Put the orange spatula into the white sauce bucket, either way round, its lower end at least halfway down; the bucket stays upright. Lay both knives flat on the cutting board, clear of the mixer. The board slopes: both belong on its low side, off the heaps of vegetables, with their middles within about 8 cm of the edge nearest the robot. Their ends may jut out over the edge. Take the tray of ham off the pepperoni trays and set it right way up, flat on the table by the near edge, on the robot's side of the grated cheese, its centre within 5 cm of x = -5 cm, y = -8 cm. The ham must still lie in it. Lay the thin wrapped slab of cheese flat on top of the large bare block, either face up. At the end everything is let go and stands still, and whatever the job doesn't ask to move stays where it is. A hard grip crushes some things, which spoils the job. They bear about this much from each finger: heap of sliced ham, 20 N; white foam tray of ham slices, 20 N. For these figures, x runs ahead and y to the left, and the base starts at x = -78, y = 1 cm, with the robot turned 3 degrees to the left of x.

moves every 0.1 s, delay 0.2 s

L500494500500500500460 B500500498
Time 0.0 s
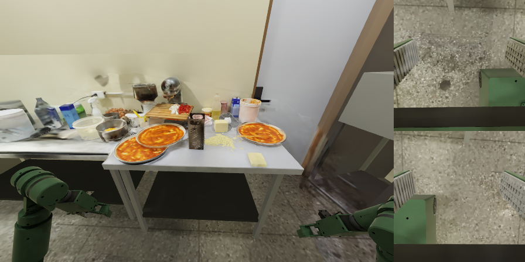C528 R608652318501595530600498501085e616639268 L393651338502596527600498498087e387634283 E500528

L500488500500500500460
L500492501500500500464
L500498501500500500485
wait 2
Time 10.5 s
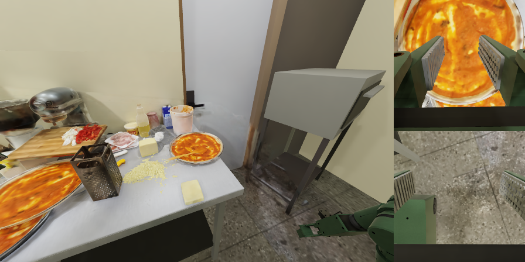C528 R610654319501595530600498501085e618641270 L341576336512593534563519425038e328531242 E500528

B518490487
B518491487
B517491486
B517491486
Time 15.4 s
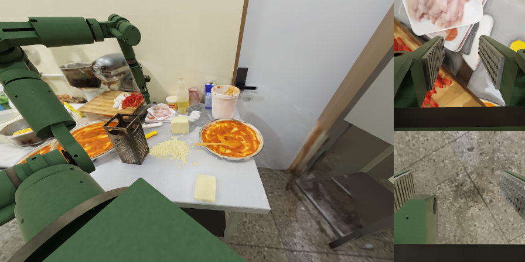C538 R635649236518595524583498444085e613635191 L434583426491593535552535422038e392504340 E535538

L531539513506493507500e559498511
L529539507505494506500e553504510
L525536503504496504500e544507508
L520528501502498502500e532507505
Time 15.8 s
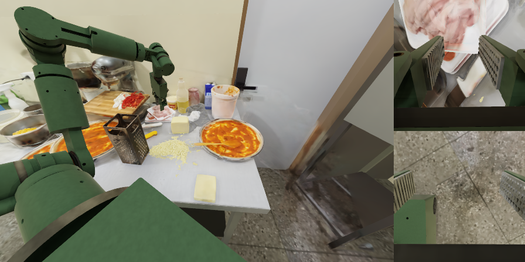C538 R635649236518595524582498443085e613635191 L448600432477588542558547434038e416501344 E535538

L511517500501499502500e519505503
L503506500e507502501
hold
hold
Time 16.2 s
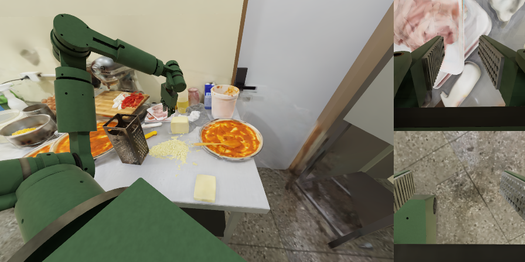C538 R635649236518595524582498443085e613635191 L453608432474586543558550436038e427503346 E535538

hold
hold
L498506503500501500477
L497511506500501499477
L497508504500500499485
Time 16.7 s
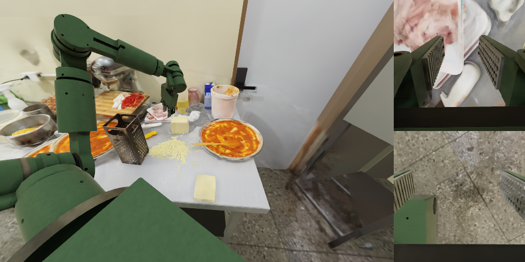C538 R635649236518595524582498443085e613635191 L453608433474586544558550436031e427504347 E535538

L497506502
L498507503
L498507503
L498507503
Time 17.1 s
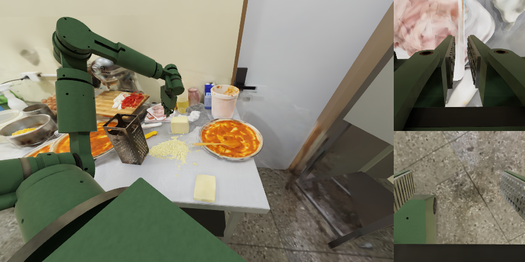C538 R635649236518595524582498443085e613635191 L452612435475586544558550436013e426505348 E535538

L498507503
L497507503
L497507504
L498507504
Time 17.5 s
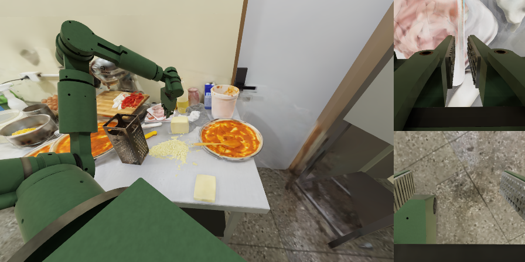C538 R635649236518595524582498443085e613635191 L451615436475586544558550436013e426506349 E535538

L499504501499500500494
L500501500499500500494
hold
hold
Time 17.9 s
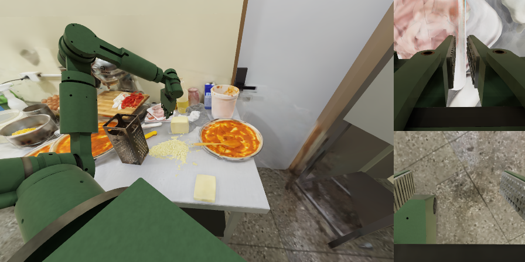C538 R635649236518595524582498443085e613635191 L451616437475587543558549436007e427507350 E535538

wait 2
L500496499502500502500
L500490498504500504500
L500488499504500503500
L500488499504500503500
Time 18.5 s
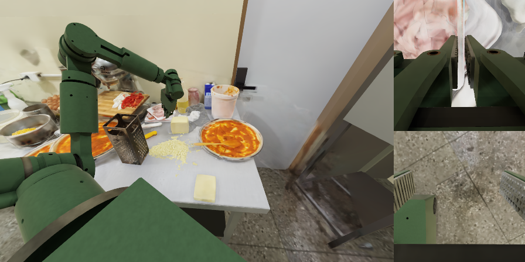C538 R635649236518595524582498443085e613635191 L451614437472584546557553437007e428506349 E535538

L501488499504500504500
L501488499504500504500
L500488499504500503500
L500488499503500503500
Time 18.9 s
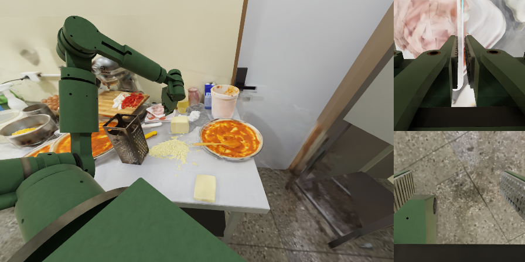C538 R635649236518595524582498443085e613635191 L451609436468580551554559440007e432503346 E535538

L501493500
hold
hold
hold
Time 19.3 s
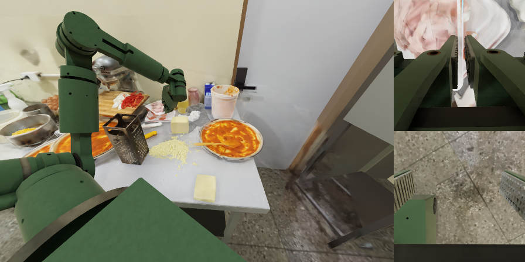C538 R635649236518595524582498443085e613635191 L451606436466578553552562442007e435502343 E535538

L506495496501499500500e504498496
L522483483503496499500e513494488
L540472466504494498500e522491478
L551468448504493498500e529490470
L553471432503493499500e532491465
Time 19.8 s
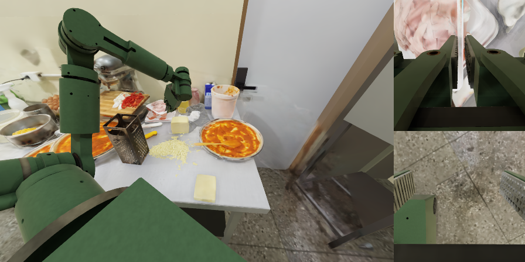C538 R635649236518595524583498444085e613635191 L460599427464576553556564447007e440500337 E535538

L549478423501494500500e532494463
L538485423500495502500e529497465
L525492436500497503500e522500472
L514497461500498502500e513501484
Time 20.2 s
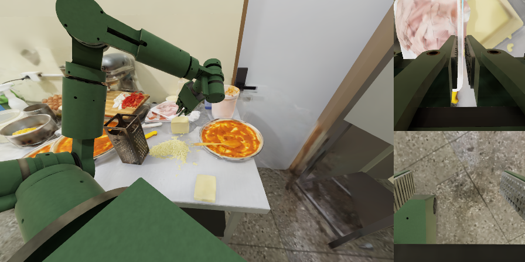C538 R635649236518595524582498443085e613635191 L480589394457575550561565455007e452497324 E535538

L505499487e505501494
hold
hold
hold
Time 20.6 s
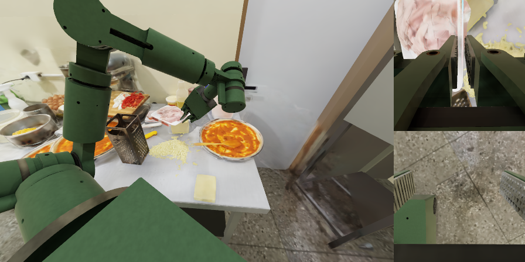C538 R635649236518595524582498443085e613635191 L484588384455574550561566456007e457497318 E535538

hold
L501502496e500500500
L505507486500497498500e504503501
L511514474499493496500e509507502
L514519463498490496500e514511503
L514522453497488497500e517514504
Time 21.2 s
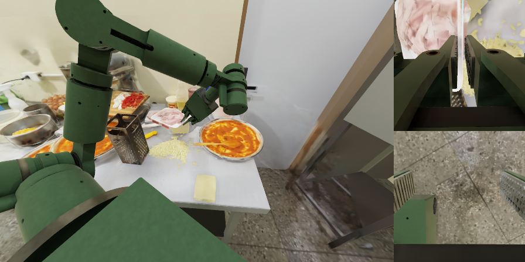C538 R635649236518595524582498443085e613635191 L486591378455576547565564459007e459499319 E535538

L514524445497487497500e518516504
L512523440497486498500e518517504
L508519438496486500500e518518503
L504515439496487501500e517518503
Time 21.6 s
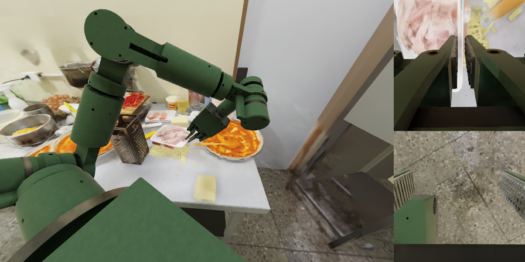C538 R635649236518595524582498443085e613635191 L492601354450580533576559472008e466505320 E535538

L502511445496489502500e514516502
L500507454496491502500e512514501
L498504466498493502500e508510501
L499502480499496502500e506507500
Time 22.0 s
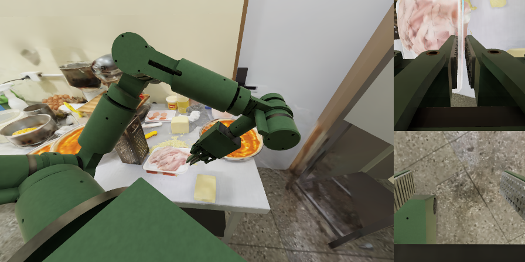C538 R635649236518595524582498443085e613635191 L492605329443580519578560483008e472512321 E535538

L500501493e502503500
hold
hold
hold
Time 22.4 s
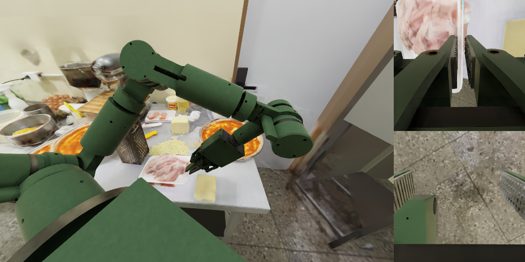C538 R635649236518595524582498443085e613635191 L492606324441579516578561485008e474514322 E535538

hold
L492506501501495500500e496499506
L473519501503484501500e488499518
L458526499503477502500e482499526
L465520498502482502500e485499521
L486507499501493501500e494501508
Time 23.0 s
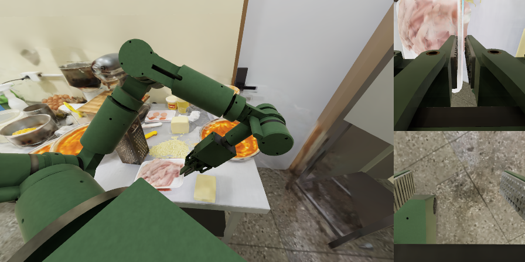C538 R635649236518595524582498443085e613635191 L481613324438578506578562504008e471514326 E535538

L498501499
hold
hold
hold
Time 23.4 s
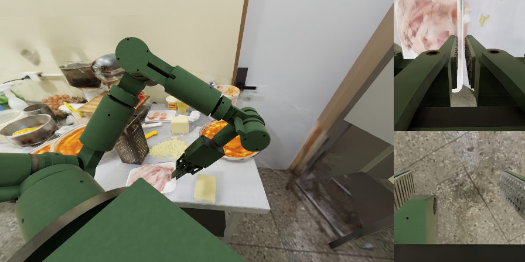C538 R635649236518595524582498443085e613635191 L478615324437578502577563510008e469514330 E535538

L500504501500500503500
L501507501501500505500
L501508501501500505500
L501508502501500505500e512521507
L501509501501500505500e511523508
L501509500501500505500
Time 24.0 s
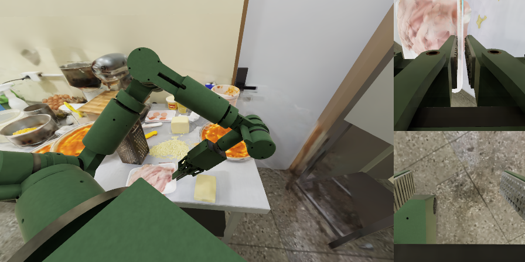C538 R635649236518595524582498443085e613635191 L478618325431572504572568511008e474519329 E535538

L501505500501500503508
L500502500500500500508
L500500500500500500506
hold
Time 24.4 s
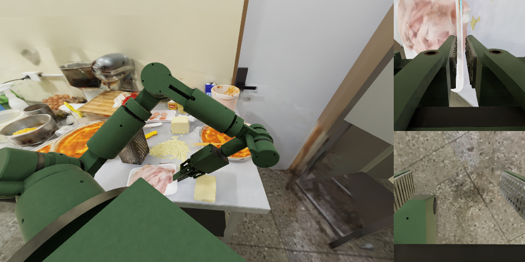C538 R635649236518595524582498443085e613635191 L478620325428569504569571512013e477525330 E535538

hold
hold
L504497500
L508493500
L507491500e500505504
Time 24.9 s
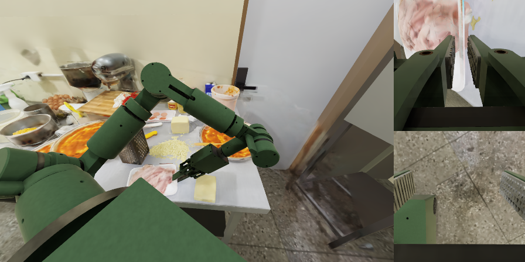C538 R635649236518595524582498443085e613635191 L479619325428569504569571512014e477525330 E535538

L506489501e499505506
L505491500
L504491501500500500515
L503488502500500500515
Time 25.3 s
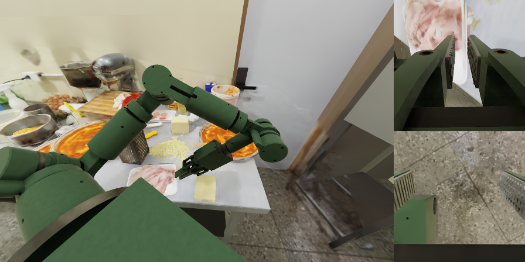C538 R635649236518595524582498443085e613635191 L482615325428569504569571512014e478526330 E535538

L502487502500500500510
L503487503
L503487503e497501505
L502491502e497503506
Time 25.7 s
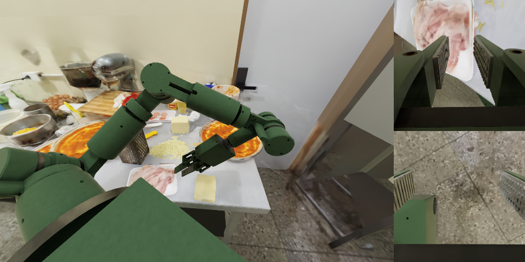C538 R635649236518595524582498443085e613635191 L483609326428569504569572512027e477525330 E535538

L502492501499500499515
L502489502500500500515
L501487503500500500511
L501487503
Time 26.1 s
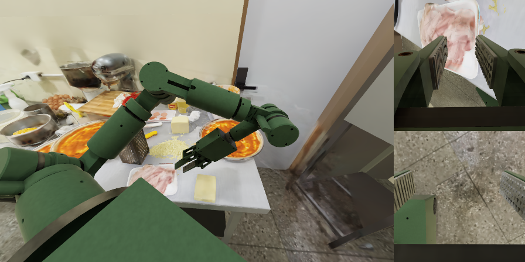C538 R635649236518595524582498443085e613635191 L484605327428569504569571512040e476525331 E535538

L502487503
L502487503
L502488503
L501493501
